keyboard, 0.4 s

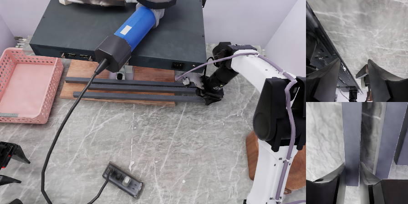R 244 680 421, -33 94 -3, 0 3 100, 18. L -330 598 131, 9 100 -3, 17 1 99, 47. Camera 700, 5 86 51, 100 -6 0

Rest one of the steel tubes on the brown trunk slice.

R> f1 x18
